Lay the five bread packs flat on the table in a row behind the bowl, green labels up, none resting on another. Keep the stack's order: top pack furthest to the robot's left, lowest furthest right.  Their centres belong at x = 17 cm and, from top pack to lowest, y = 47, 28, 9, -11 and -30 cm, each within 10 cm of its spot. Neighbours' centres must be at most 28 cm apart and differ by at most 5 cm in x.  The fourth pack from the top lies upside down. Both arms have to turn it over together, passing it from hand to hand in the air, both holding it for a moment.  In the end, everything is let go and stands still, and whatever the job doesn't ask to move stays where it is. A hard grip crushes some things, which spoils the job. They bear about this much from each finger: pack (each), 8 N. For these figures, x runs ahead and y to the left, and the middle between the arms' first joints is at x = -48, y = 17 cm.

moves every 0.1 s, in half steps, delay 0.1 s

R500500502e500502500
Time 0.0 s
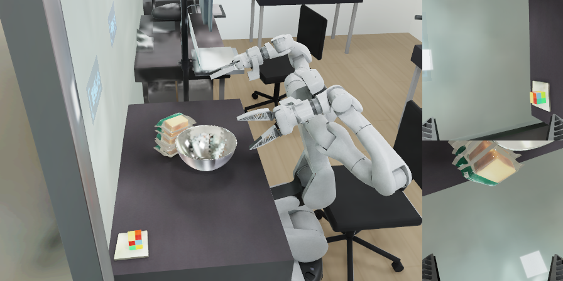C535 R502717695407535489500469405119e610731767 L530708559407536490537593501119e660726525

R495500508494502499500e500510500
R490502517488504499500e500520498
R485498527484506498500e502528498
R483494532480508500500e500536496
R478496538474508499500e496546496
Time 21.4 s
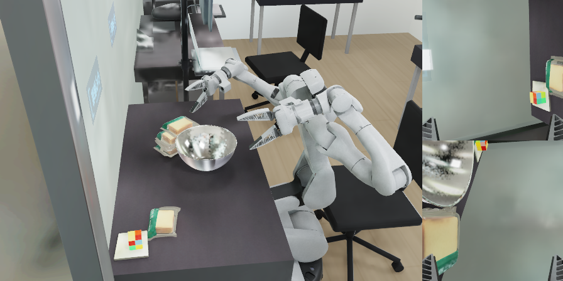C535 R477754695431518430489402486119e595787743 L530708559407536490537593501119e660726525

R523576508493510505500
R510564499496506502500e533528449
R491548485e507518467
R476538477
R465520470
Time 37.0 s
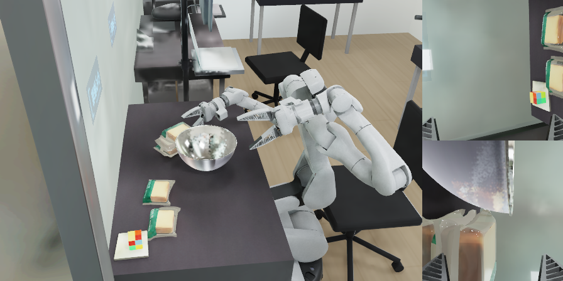C535 R470781686426513434491401491087e599801720 L530708559407536490537593501119e660726525

R498514500500500500460
R498520500500500500467
R498520502500500500491
R500516502
R500514500
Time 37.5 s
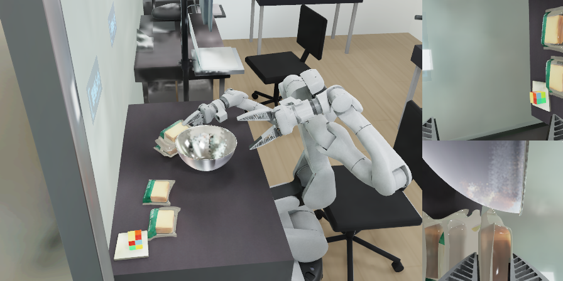C535 R470784686426513434491401491031e599802719 L530708559407536490537593501119e660726525

R491494509
R484474518
R475458526502500498500
R471454529502502496500
R450446533509500491500
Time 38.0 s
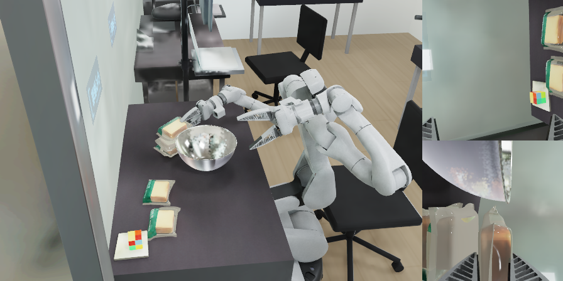C535 R467779688426514434490401491031e594799724 L530708559407536490537593501119e660726525

R434440537516498486500
R421440524520494484500
R416446512520492484500
R422452500517490488500
R429454491517490492500e409400549
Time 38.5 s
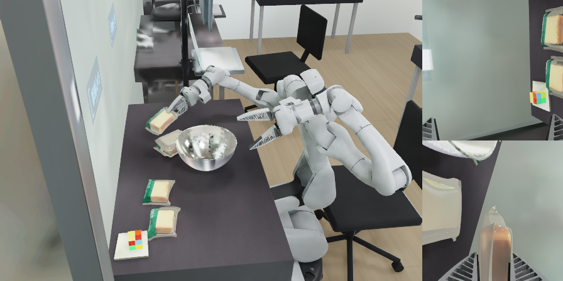C535 R450769692434533433476405477031e573784741 L530708559407536490537593501119e660726525

R438462480515488495500e420410532
R444466476512488497500
R457472453508484501500
R465478434506480501500
R474492415508474499500e417456461
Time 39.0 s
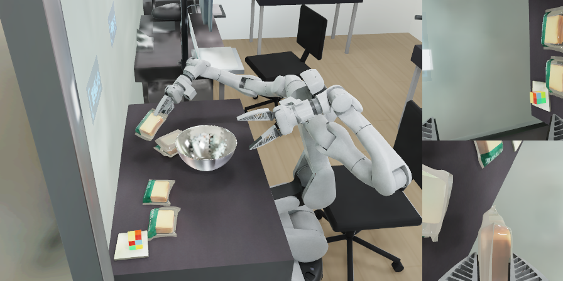C535 R438767681447545429474411463031e551767742 L530708559407536490537593501119e660726525

R479492407508472501500e418452455
R485490408510474501500
R494506399512472497500
R502520400517470494500
R508524404521472494500e431438423
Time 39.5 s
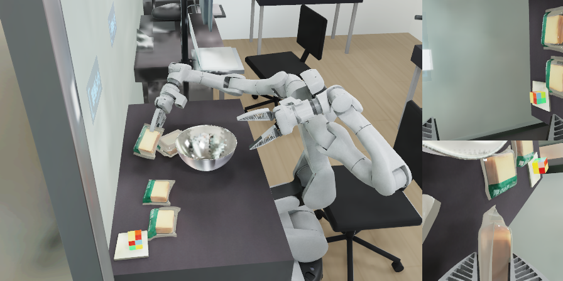C535 R436774657468556424480417447031e532758728 L530708559407536490537593501119e660726525

R510524421519476496500e448442438
R503522446516482498500
R501526468510490499500
R502532484506496501500
R500534496e501498508
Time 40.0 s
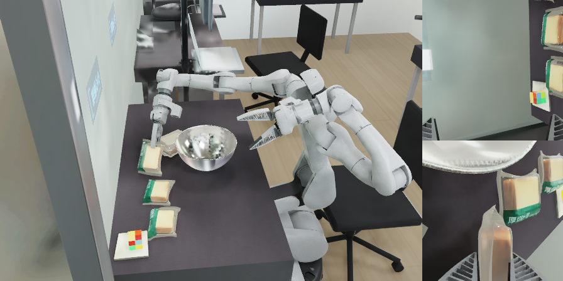C535 R438784643483568429486427433031e521748713 L530708559407536490537593501119e660726525

R502534498e503496514
R495510508
R497504508
R500504504
R500504504
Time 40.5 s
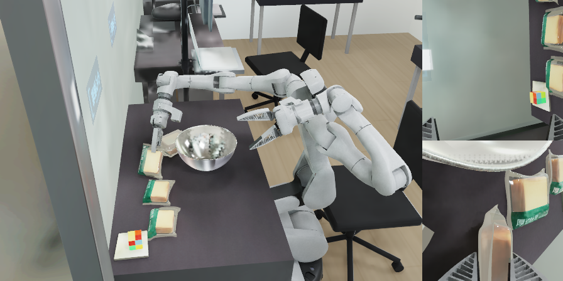C535 R438788642483568429486427433031e522749715 L530708559407536490537593501119e660726525

R500504504
R500504504
R500502504
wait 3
R500504500500500498540
R500506500500500498540
R502508498498498500540
R502512498498498502540e503496514
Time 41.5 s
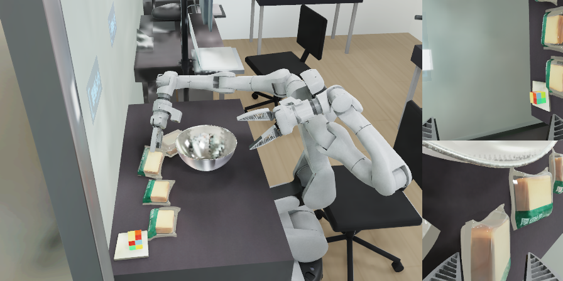C535 R438790643484569429486428433073e521749715 L530708559407536490537593501119e660726525

R500514498500500500540e504498519
R496506504500502502523
R496506500498502502509
R500510500
R494488499496502500500
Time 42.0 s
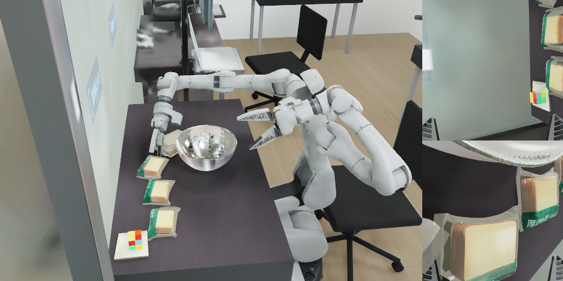C535 R439794643483569429486427433119e522749717 L530708559407536490537593501119e660726525

R488468501492504501500
R462454480477514508500
R438452461467522511500
R433476467465528512500
R431480471462532516500
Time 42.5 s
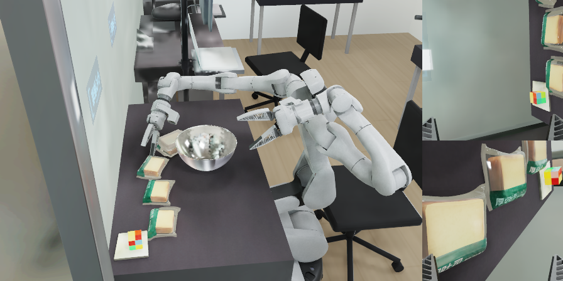C535 R429784639470554421485416448119e526753721 L530708559407536490537593501119e660726525

R452490501471532511500
R473494527479532508500
R502490561490530503500
R528492581498526498500
R553486592507524491500
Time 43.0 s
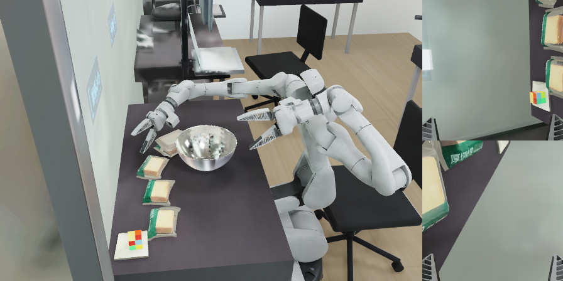C535 R420776644444534424483406471119e541764735 L530708559407536490537593501119e660726525

R573486596514522485500
R584486583518520482500
R587490569520518478500
R580490546518516480500e546458539
R569490531516514484500e530476521
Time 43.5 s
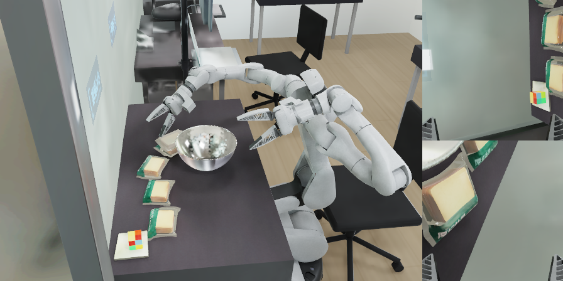C535 R438769664437550440466413464119e559754755 L530708559407536490537593501119e660726525

R559512508510508485500
R542508502507506489500
R522500500503504494500e498510496
R506494499e495518493
R505510494
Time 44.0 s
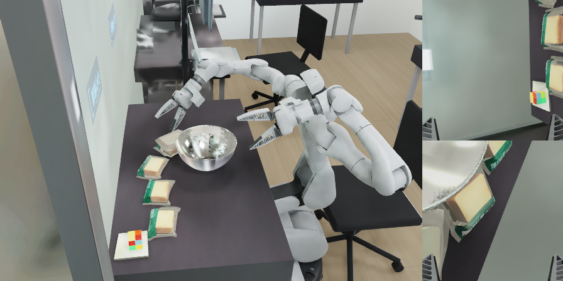C535 R448767667438559449456419460119e562751757 L530708559407536490537593501119e660726525

R502504498
hold
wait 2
R481508490498494504500
R464516480497490510500
R438512461497494508500e443562446
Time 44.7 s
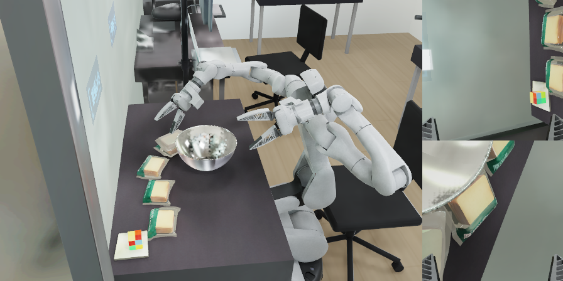C535 R446770666438558447458418460119e560754755 L530708559407536490537593501119e660726525

R423510448e415558423
R428500436501506492500
R437500447506514484500
R456504461501510492500
R474524475e487500487
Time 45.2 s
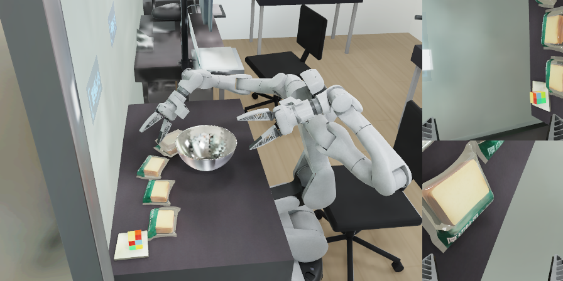C535 R431778655440563452451423459119e544763739 L530708559407536490537593501119e660726525

R487548491e508502505
R490544501
R511524515
R533512528
R541500532
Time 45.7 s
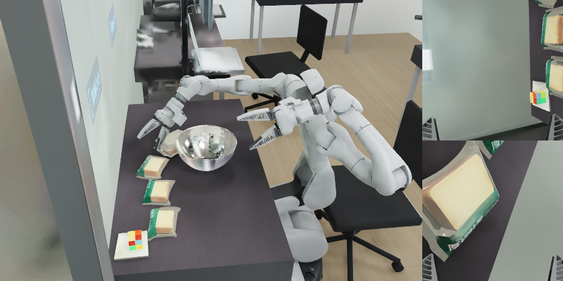C535 R430785654439563452451422460119e545764740 L530708559407536490537593501119e660726525

R543502533
R539502532
R535502530
R533484528500502500500
R532466523498502502500
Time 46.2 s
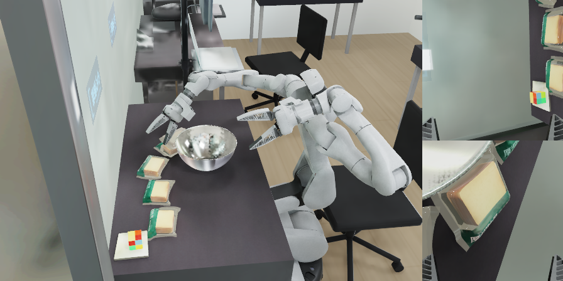C535 R439782662439562452452422461119e554761749 L530708559407536490537593501119e660726525

R532450525496500504500
R533442530495498506500
R533438533495492506500e536486522
R531438533495490506500e527508507
R535460530490490503500
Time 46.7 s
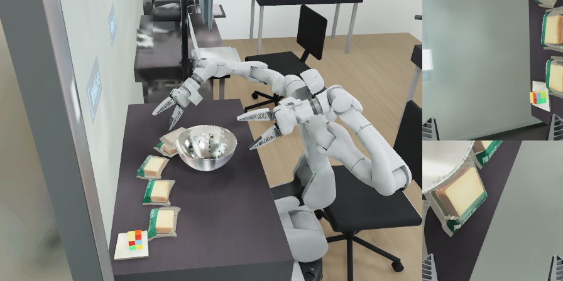C535 R445763669435555447459417463119e562754756 L530708559407536490537593501119e660726525

R537464530490490503500
R539480532492490503500e525550490
R539482532489492505500e522564482
R547498535485494509500
R556518542485498511500
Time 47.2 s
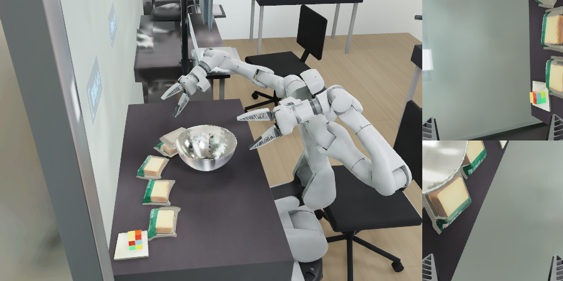C535 R454750678435544438469410469119e570763755 L530708559407536490537593501119e660726525

R564548541483500510500
R567560537483502512500e609590461
R567572535483504512500e618584450
R567586533485504511500
R561590530487506513500
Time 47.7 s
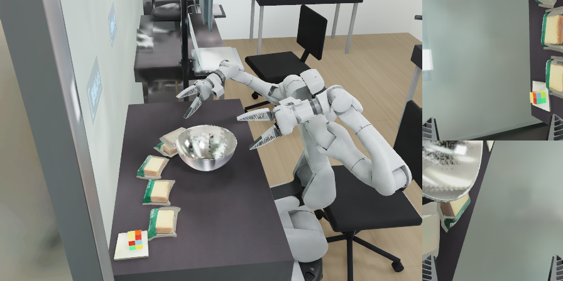C535 R469759689429527435481404481119e592784745 L530708559407536490537593501119e660726525

R555592528487508513500
R544586519489508509500
R533582513491508507500
R516566504493504505500
R503554494494502501500
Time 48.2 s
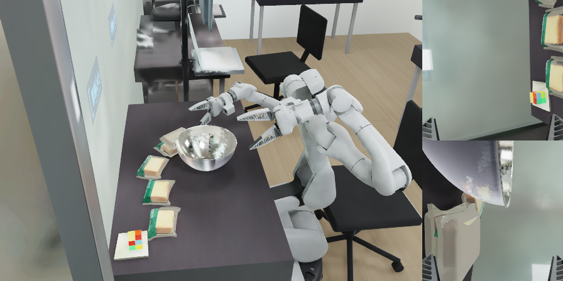C535 R479781695423515438490401490119e610798725 L530708559407536490537593501119e660726525

R484538482
R471526473
R463512468
R461502468
R464496474
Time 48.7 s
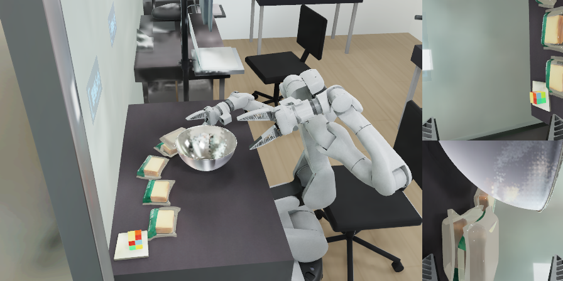C535 R474790689423514438489401491119e607801717 L530708559407536490537593501119e660726525

R470496479
R481498488
R492498495
hold
hold
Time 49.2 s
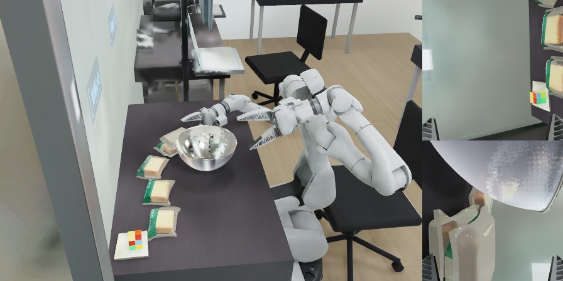C535 R469789686423513438490401492119e603803715 L530708559407536490537593501119e661727525

hold
R498502498500500500460 L487496507492510503500
R498504500500500500460 L475494511485520507500
R498508500500500500460 L468484517478528514500e539546534
R496512498500500502460 L466482521474530517500e537542536
R496514496500500502464 L466490523470532517500
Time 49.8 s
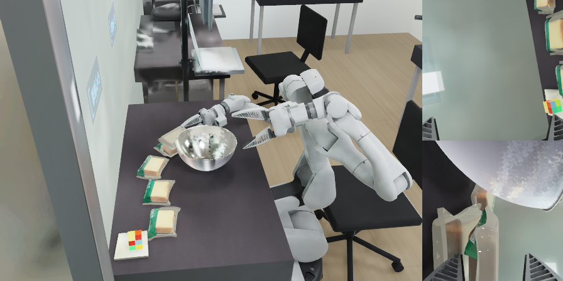C535 R469791686422513439490401491053e603803715 L524708563405531502530594484119e664732528

R496514498500498500489 L463492528468534519500
R498510498 L462496538464538522500
R498508498 L461502546461540526500
R494486503 L462508556459540530500
R491464511 L463510563456540534500
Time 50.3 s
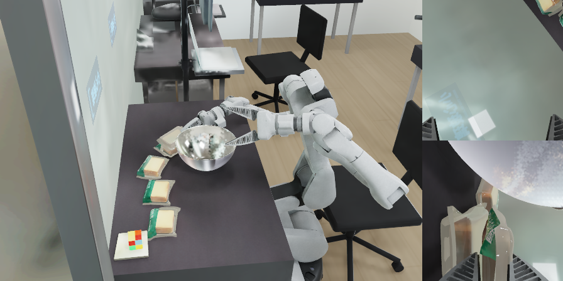C535 R468793686423513438490401491030e601803715 L512708572405516526500586449119e662739527

R486434523498500502500 L469516571452542537500
R483414532496500504500 L472520574452540539500
R495394530490494503500 L478522576451538543500
R511378525483488504500 L482522577453538545500
R537384508484480502500 L490522575455536548500
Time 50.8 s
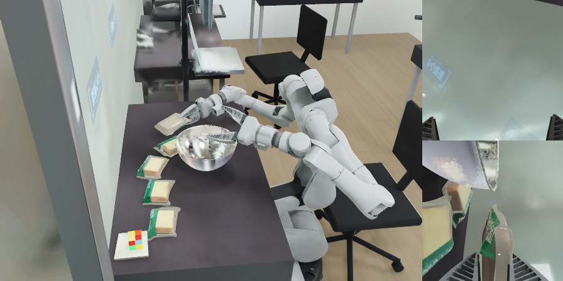C535 R466773692425508435491400498030e597799725 L504714590416501555453549427119e649745519

R557392490482472498500 L495520572457532550500
R575412471484464494500 L501518570459530552500
R587426459488460495500 L507514569462530556500
R594442445493458493500 L513516566464530559500
R599452438495458491500 L518518564464530561500
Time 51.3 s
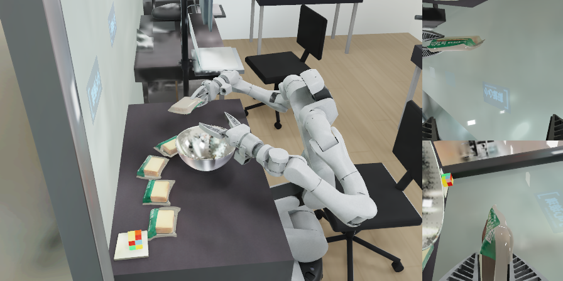C535 R484747685447497415487401511030e594787742 L503722609438493578423490437119e633753515

R599460434497456490500 L526518561465532563500
R602466428499454490500 L530516559467532565500
R595472431501458492500 L535514556469532567500e420472480
R593476433503460494500 L541512554471532567500e411462481
R580482442502466496500e488444535 L547512551473532566500
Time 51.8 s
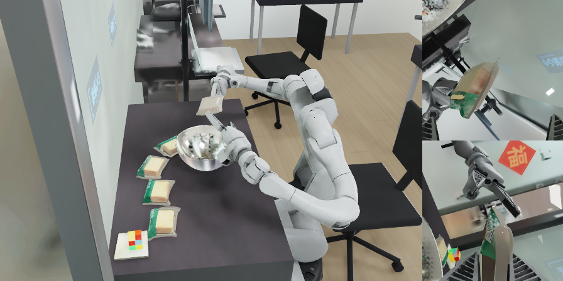C535 R509737669482497402475404507030e592776753 L511731625467492594431433470119e615753512

R565484450502472498500e487446531 L549508547475532566500
R550492463502480496500 L544498545482528558500
R537492474500486498500 L540490544487526551500
R519496488500492498500 L524486541493516533500e443500504
R508494497 L509482533496508520500e464490502
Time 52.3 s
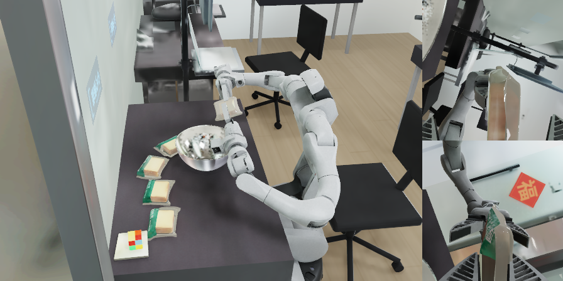C535 R521735659501499400471404501030e589767757 L522735638494500600465406498119e596752511

R504494498 L504492519497502508500
R502494500 L503492506
R502494500
R502494500
R502496500
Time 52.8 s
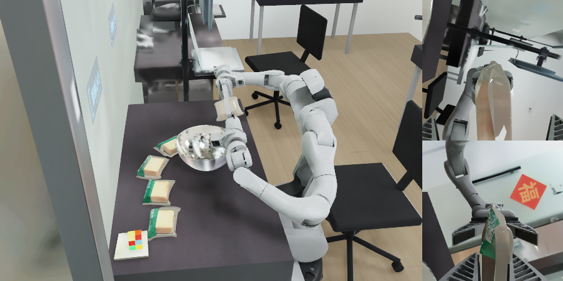C535 R522735659502499400471404500030e589767758 L523734641497500600471404499119e592751512

hold
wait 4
L500500500500500500460
L500500500500500500460
L500500500500500500460
L500500500500500500460
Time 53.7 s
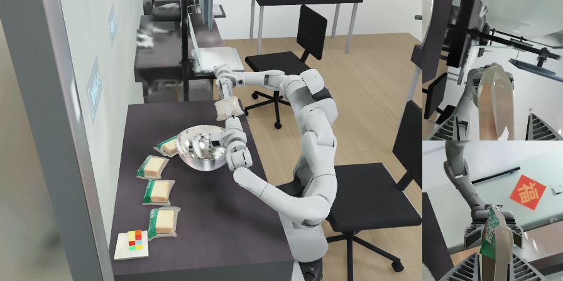C535 R522735659502499400471404500030e588766758 L523734641496501600471404500070e592751512

L500500500500500500464
L500500500500500500488
hold
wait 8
R500500500500500482500 L500502500500502482500
R500500500500500462500 L498502498502502462500
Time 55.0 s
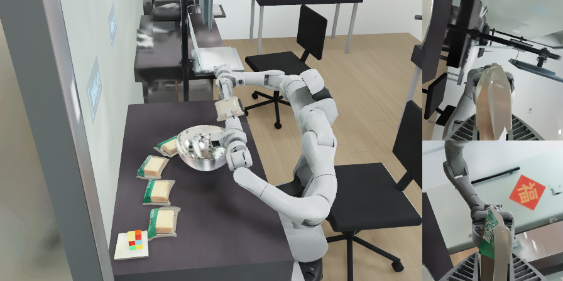C535 R522734659502499400469405501030e589766758 L523734641497500600468405499030e592749511

R498506498503502432500 L496504498501502436500
R500510496503502412500 L498508500501502416500
R503520494503502394500 L496516500496504401500
R502522496504502384500 L496516500495504389500e507460495
R502522496502502380500 L498514500495504389500e502478498
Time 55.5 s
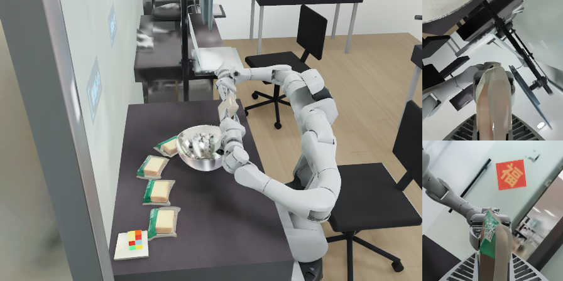C535 R522732659499499400416446501030e598759761 L522732641499499600414449499030e593738509

R504522496500502377500 L500514502496504385500
R502520496501502375500 L498512500493504387500
R502520496501502375500 L494506497493504391500e461514504
R504520496498502377500 L492502495493504393500e451528507
R506520497498500381500 L498500498493504387500
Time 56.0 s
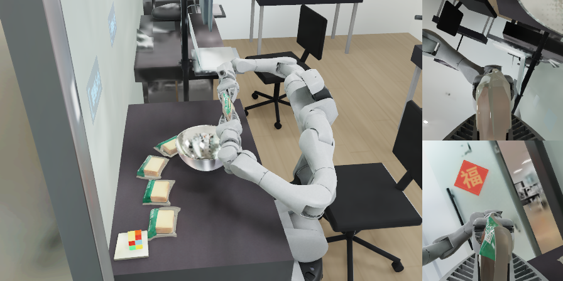C535 R521732658496499400412547503030e602750764 L521735641503500600413549502030e589735509

R506518499498498399500 L500498498494504405500
R506516499499498415500e482476502 L496498496492504417500
R504514498498500438500e492482501 L494498495494502441500e469484505
R504510500498500456500 L492494495494500463500
R502510500500500476500 L494498497498500482500
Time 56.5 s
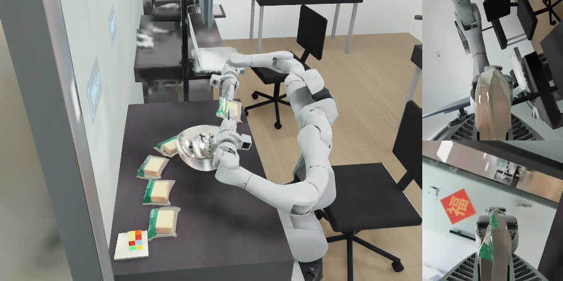C535 R522733658494499400469595501030e598743765 L521735641506501600471596501030e579734511

R502510500501500492500 L494498497
R500504500 L496498498
hold
hold
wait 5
R500502500500498500540
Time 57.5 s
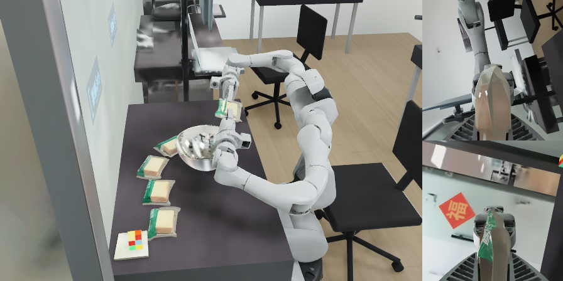C535 R522734658494500400476597501030e598742765 L521735641506501600476597501030e578733511

R500502500500498500540
R502500500502500500540
R502500500500500500540
R502498500500500500540
R500502500500500500525
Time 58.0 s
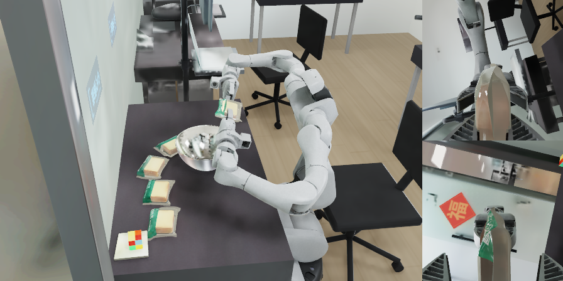C535 R522734658494500400476597501102e598742765 L521735641506501600476597501030e578733511

R500500500500500500510
hold
hold
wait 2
R500502522501504508500
R500502542501506514500
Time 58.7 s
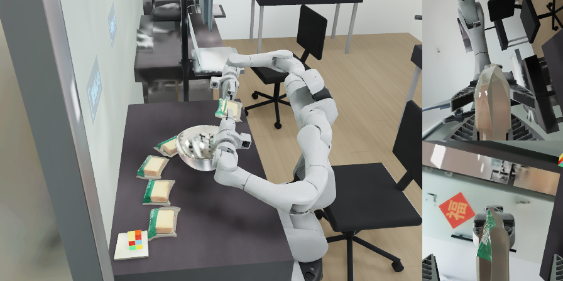C535 R522735659494500400475597502119e600743765 L521735641506501600476597501030e578733511

R492504559504518537500
R483510571508528557500
R475504572511532571500 L490502495498498498500
R469504569514534578500e585584458 L481502492498496498500
R463506563520532582500e572582449 L467502485498492496500
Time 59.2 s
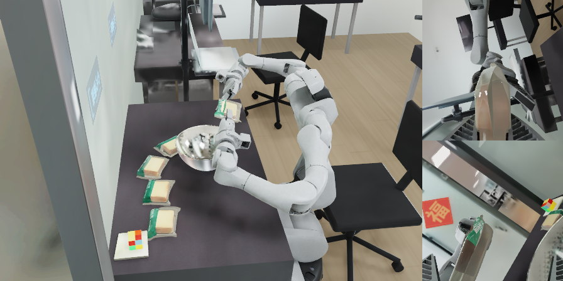C535 R518740674474503403438577519119e614756761 L519735640505502600476597500030e578733511

R462514556524530581500 L460504482498490496500
R459514550528526579500 L446506474499488494500e496512502
R455516548532524580500 L437506471499486492500e494514503
R450520541536522578500 L433512471499486490500
R446520539538520576500 L427510468497484492500
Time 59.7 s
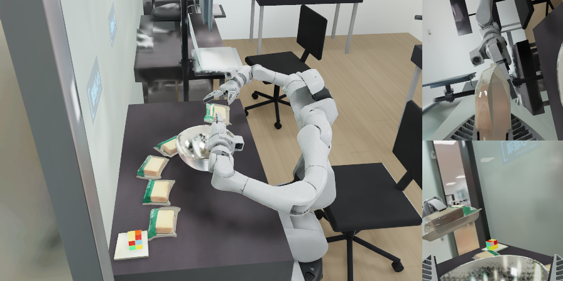C535 R507749688450502413414511550119e626775747 L507737634495504600481598495030e577733512

R440522532545518575500 L425506466497482492500
R432526531549516573500 L421504466499482490500
R426528521551512570500e445534484 L419508466497480490500e489512505
R420530512555510568500e434528493 L421506466497480490500e489514505
R414534495562506563500 L428514473499482488500
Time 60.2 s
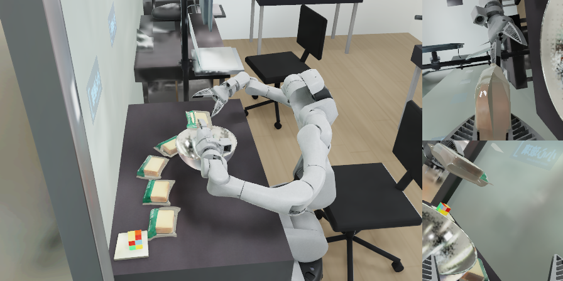C535 R490760694437503423439437548119e617787739 L488739625480508598490599490030e575733512

R407530484567504557500 L432512475497484488500
R407522464568502545500 L442506478497486490500
R411516447569502535500 L448502479499486492500
R430506439558502522500 L455504483499488492500
R446498440545502511500 L461506486499490492500
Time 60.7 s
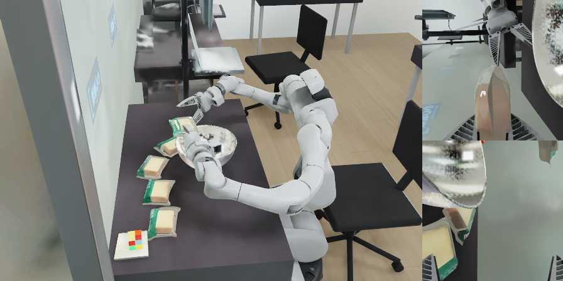C535 R467772687430523432471404498119e597790739 L473743619469513594501599487030e572734513

R462496454534502503500 L471502491499492492500e496510504
R473492467524502500500 L479502494499494494500e498512502
R486494482512502501500 L488506499
R496494496 L494502499
hold
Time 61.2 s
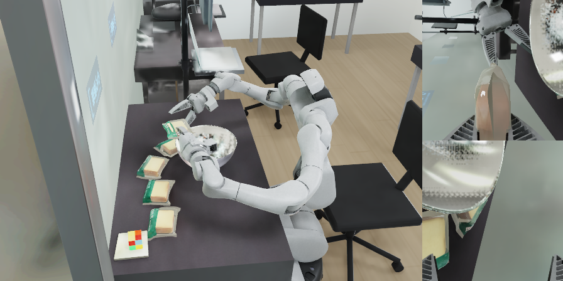C535 R459772678428535440474406477119e588786743 L468744618465516592506599485030e571734514

hold
hold
hold
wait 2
R485508486500494502500
R471516473500488502500
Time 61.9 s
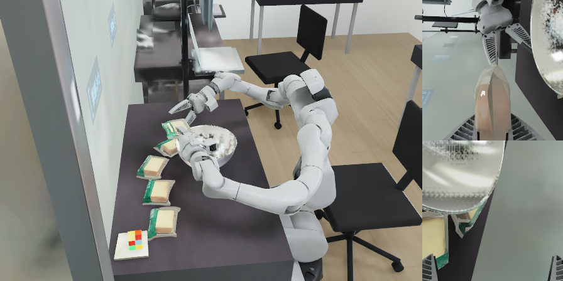C535 R459772678428535439474406477119e587786743 L468744618465516592506599485030e571735514

R454516461502484502500
R444514454506482501500
R444506456510484497500
R446494458512486497500
R450488457515486495500
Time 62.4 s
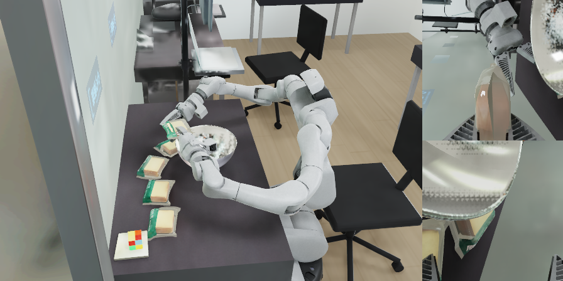C535 R449780666439540432474409469119e571781743 L468744618465516592506599486030e571735514

R452486457515486493500
R454484459517490492500
R458486458519492490500
R460488458519492490500
R462492458517494492500e421448464
